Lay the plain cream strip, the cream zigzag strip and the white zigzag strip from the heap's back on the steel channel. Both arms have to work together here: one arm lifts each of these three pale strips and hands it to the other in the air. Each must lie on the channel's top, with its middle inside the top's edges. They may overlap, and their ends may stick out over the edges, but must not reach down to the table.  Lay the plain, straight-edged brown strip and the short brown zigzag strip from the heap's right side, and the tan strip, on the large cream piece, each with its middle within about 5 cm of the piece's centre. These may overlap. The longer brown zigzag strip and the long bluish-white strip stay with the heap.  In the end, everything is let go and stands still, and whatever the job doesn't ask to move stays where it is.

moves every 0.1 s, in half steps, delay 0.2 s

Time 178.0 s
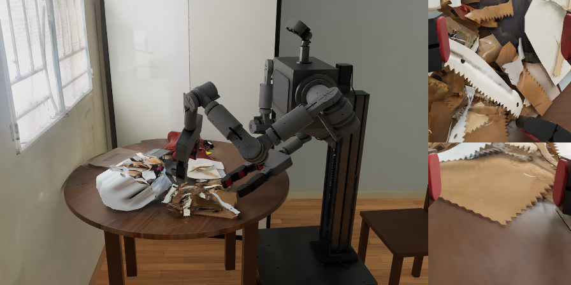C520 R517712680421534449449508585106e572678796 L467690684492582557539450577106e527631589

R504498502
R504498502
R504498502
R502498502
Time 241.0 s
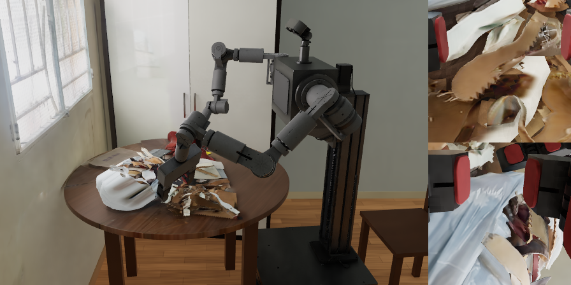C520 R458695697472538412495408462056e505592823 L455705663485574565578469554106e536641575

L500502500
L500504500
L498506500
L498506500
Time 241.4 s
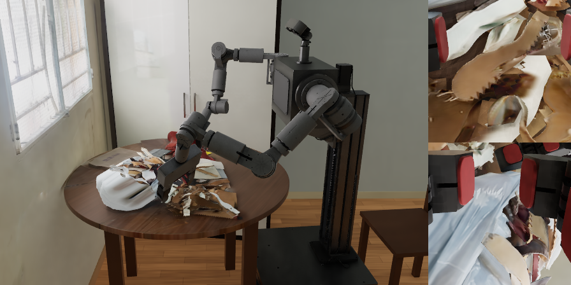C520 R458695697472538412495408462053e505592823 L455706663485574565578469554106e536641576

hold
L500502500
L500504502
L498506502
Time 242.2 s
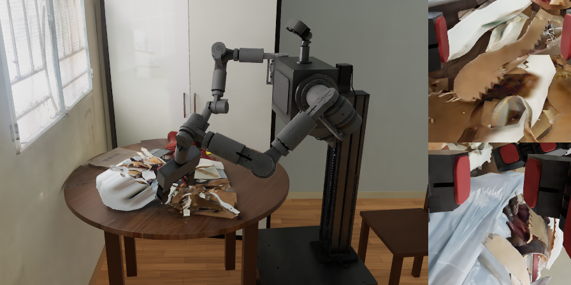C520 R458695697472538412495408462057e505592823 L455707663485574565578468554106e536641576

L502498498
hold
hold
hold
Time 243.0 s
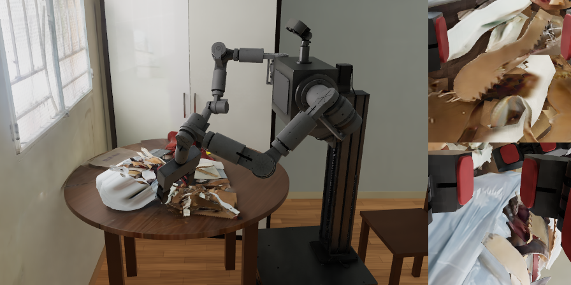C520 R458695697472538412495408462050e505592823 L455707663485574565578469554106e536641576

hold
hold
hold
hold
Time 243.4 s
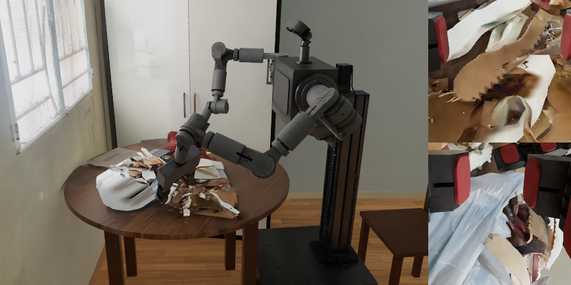C520 R458695697472538412495408462057e505592823 L455707663485574565578469554106e536641576

hold
hold
hold
hold
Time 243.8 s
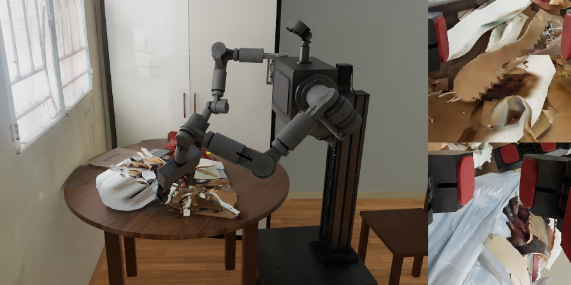C520 R458695697472538412495408462053e505592823 L455707663485574565578469554106e536641576

hold
hold
hold
hold
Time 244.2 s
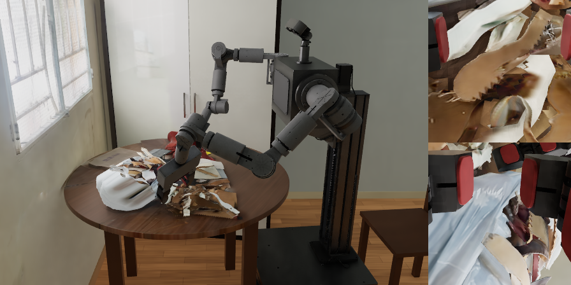C520 R458695697472538412495408462050e505592823 L455707663485574565578469554106e536641576

hold
hold
hold
hold
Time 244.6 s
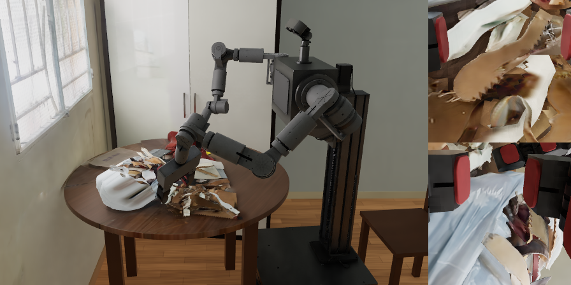C520 R458695697472538412495408462057e505592823 L455707663485574565578469554106e536641576

hold
hold
hold
hold
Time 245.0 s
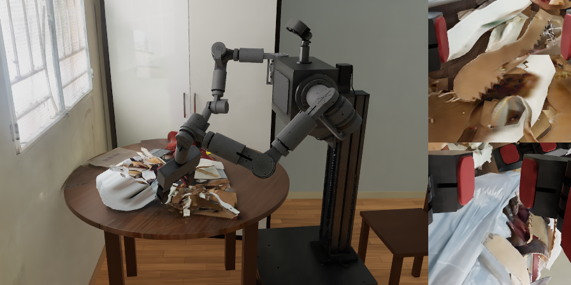C520 R458695697472538412495408462053e505592823 L455707663485574565578469554106e536641576

hold
hold
hold
hold
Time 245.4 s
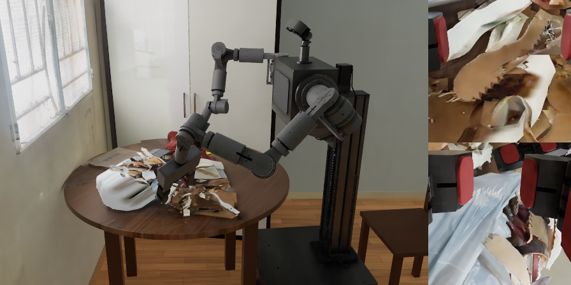C520 R458695697472538412495408462050e505592823 L455707663485574565578469554106e536641576

hold
hold
hold
hold
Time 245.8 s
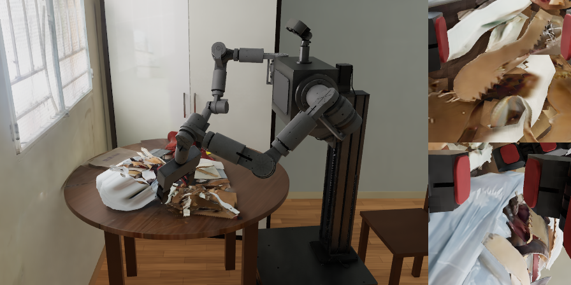C520 R458695697472538412495408462057e505592823 L455707663485574565578469554106e536641576

hold
hold
hold
hold
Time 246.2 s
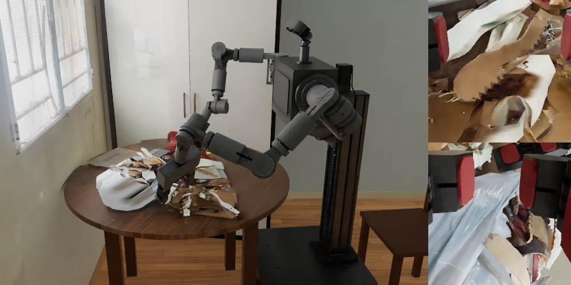C520 R458695697472538412495408462053e505592823 L455707663485574565578469554106e536641576

hold
hold
hold
hold
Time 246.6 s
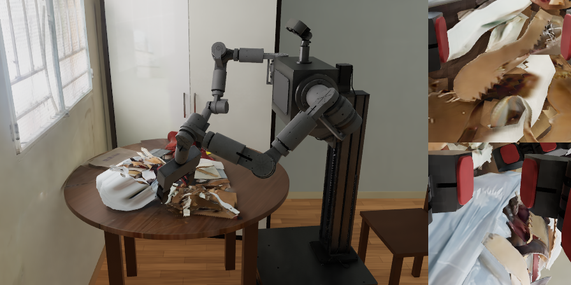C520 R458695697472538412495408462048e505592823 L455707663485574565578469554106e536641576

hold
hold
hold
hold
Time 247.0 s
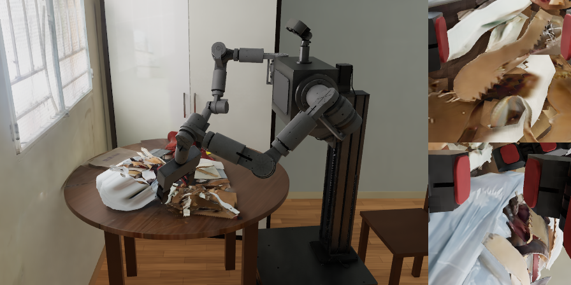C520 R458695697472538412495408462057e505592823 L455707663485574565578469554106e536641576

hold
hold
hold
hold
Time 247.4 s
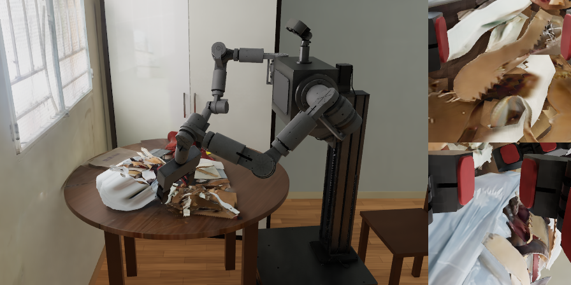C520 R458695697472538412495408462053e505592823 L455707663485574565578469554106e536641576

hold
hold
hold
hold
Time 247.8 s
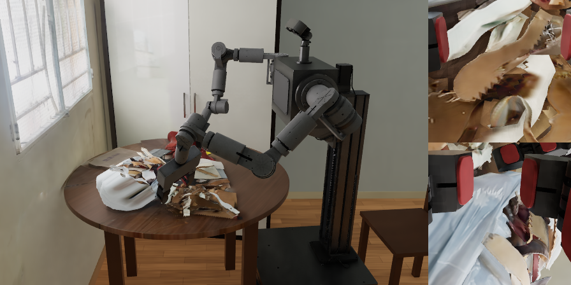C520 R458695697472538412495408462050e505592823 L455707663485574565578469554106e536641576

hold
hold
hold
hold
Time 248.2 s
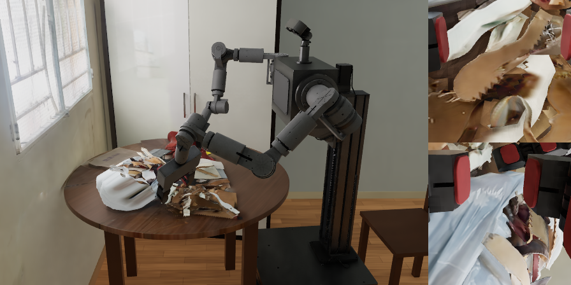C520 R458695697472538412495408462057e505592823 L455707663485574565578469554106e536641576

hold
hold
hold
hold
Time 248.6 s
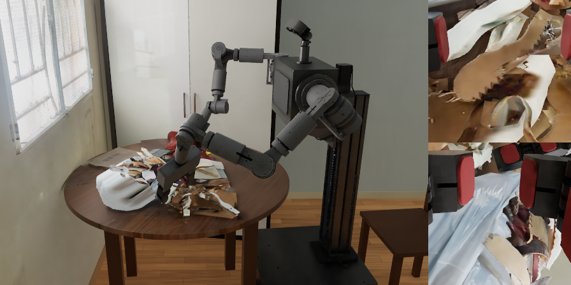C520 R458695697472538412495408462053e505592823 L455707663485574565578469554106e536641576

hold
hold
hold
hold
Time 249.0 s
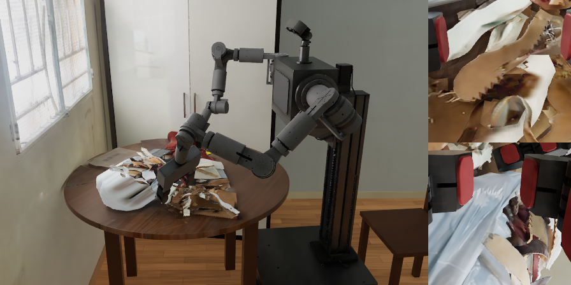C520 R458695697472538412495408462050e505592823 L455707663485574565578469554106e536641576

hold
hold
hold
hold
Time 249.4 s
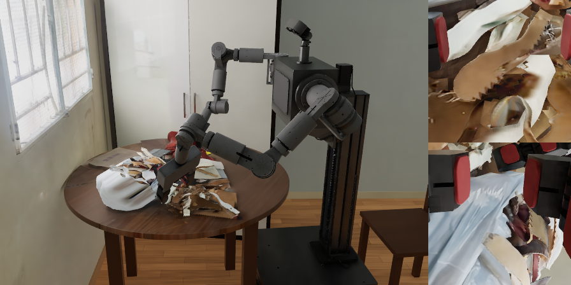C520 R458695697472538412495408462057e505592823 L455707663485574565578469554106e536641576

hold
hold
hold
hold
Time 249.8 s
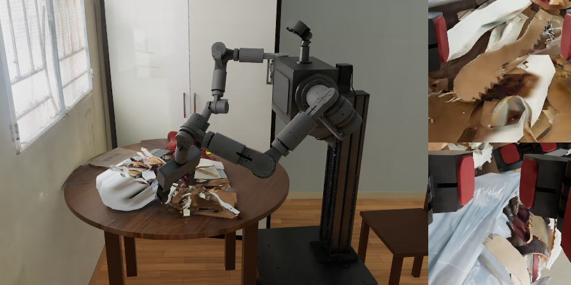C520 R458695697472538412495408462053e505592823 L455707663485574565578469554106e536641576

hold
hold
hold
hold
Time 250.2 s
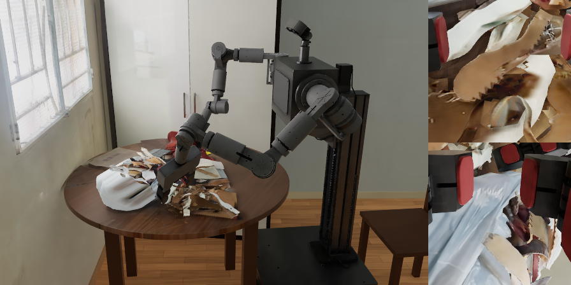C520 R458695697472538412495408462050e505592823 L455707663485574565578469554106e536641576

hold
hold
R498506496 L498500500
R497510492 L498502500
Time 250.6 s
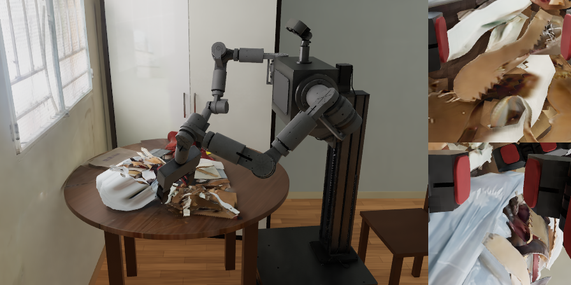C520 R458695697472538412495408462057e505592822 L455707663485574565578469554106e536641576

R497510492 L498502502
R499506494
R499504494 L498502500
R499506494 L498504500
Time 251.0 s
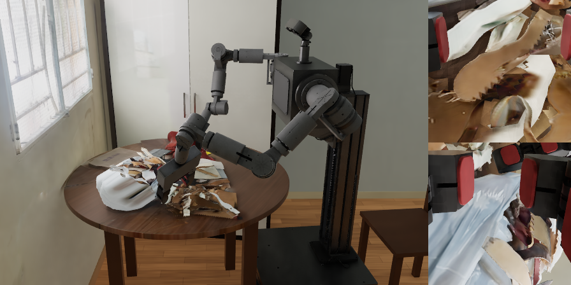C520 R458696695472537412495408462053e505593821 L455707663485574565578469554106e536641576

R499508494 L498502500
R498506496 L496502502
R498506496 L496502502
R498506496
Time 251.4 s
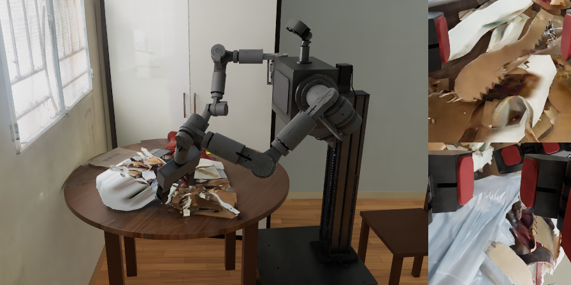C520 R458697694472538412495408462048e504595820 L454708662485574565578468554106e536641576

R498504496 L498502502
R498504496 L496502502
R500504496
R500504498 L498502500
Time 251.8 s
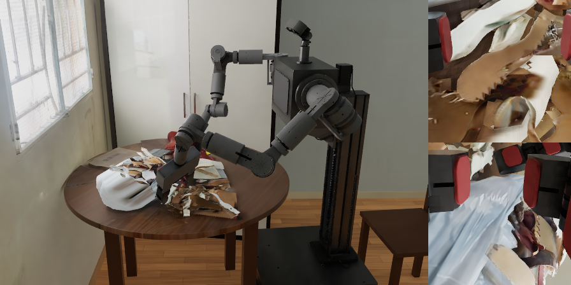C520 R457698693472537412495408462057e504595820 L454708662485574565578468554106e536641576

R498504498 L498502502
R498502496 L496500502
hold
R500502498 L498502502
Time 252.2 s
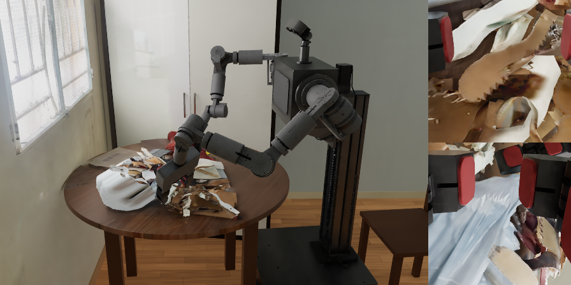C520 R457699693472538412495408462051e504596819 L453708662485574565578468554106e536640576

R498504498 L498502502
R498504498 L496502502
R498504498 L496502502
R498504498 L496502502
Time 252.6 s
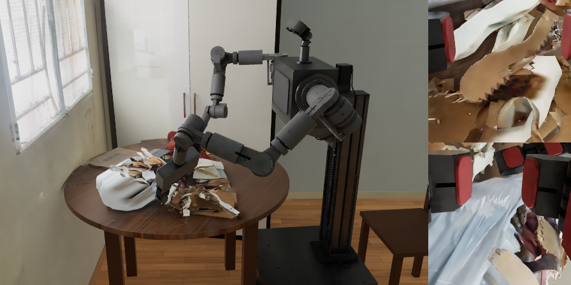C520 R457699692472538412495408462049e504597818 L453708662485574565578468554106e535640577

L496502502
L496500504
L498500504
hold
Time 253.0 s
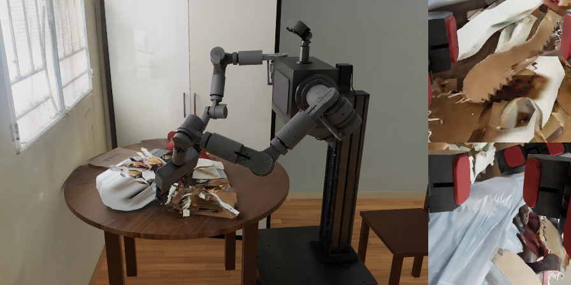C520 R456700692472538412495408462057e503597818 L452709662485575565578468554106e535640577

hold
hold
hold
hold
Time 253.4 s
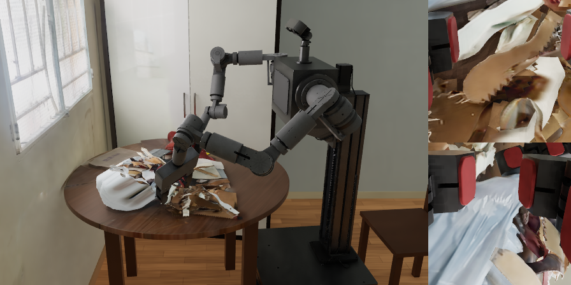C520 R456700692472538412495408462050e503597818 L452709662485574565578468554106e535640577

hold
hold
hold
hold
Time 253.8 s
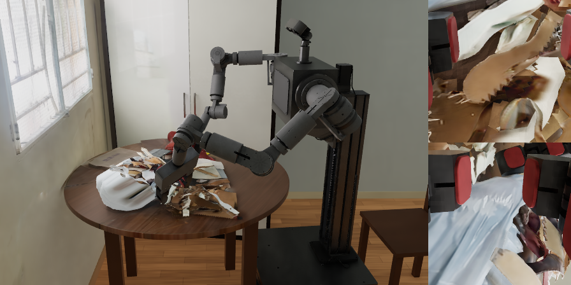C520 R456700692472538412495408462051e503597818 L452709662485574565578468554106e535640577

hold
hold
hold
hold
